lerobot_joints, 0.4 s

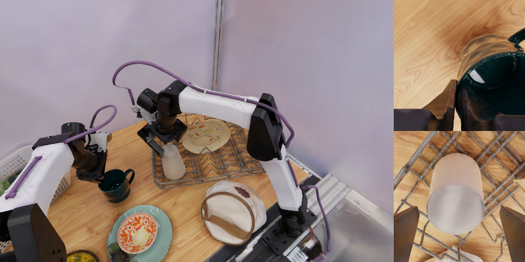R joints 28 120 117 -64 7 8, 416 -102 155, 39 6 -92, 31 -95 7, 83. L joints -19 123 109 -52 8 18, 453 137 105, 33 -27 -90, -63 -77 0, 5. Camera -47 89 684, 60 -41 -68, -57 -82 0
{"right_j1.pos": 28.3, "right_j2.pos": 120.4, "right_j3.pos": 117.4, "right_j4.pos": -64.3, "right_j5.pos": 7.2, "right_j6.pos": 8.1, "right_grip.pos": 99, "left_j1.pos": -18.8, "left_j2.pos": 122.6, "left_j3.pos": 108.6, "left_j4.pos": -51.6, "left_j5.pos": 8.3, "left_j6.pos": 18.5, "left_grip.pos": 6}

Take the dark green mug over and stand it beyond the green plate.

{"right_j1.pos": 28.7, "right_j2.pos": 117.6, "right_j3.pos": 111.7, "right_j4.pos": -59.2, "right_j5.pos": 7.1, "right_j6.pos": 7.9, "right_grip.pos": 100, "left_j1.pos": -18.5, "left_j2.pos": 124.5, "left_j3.pos": 109.4, "left_j4.pos": -51.1, "left_j5.pos": 10.4, "left_j6.pos": 23.4, "left_grip.pos": 0}
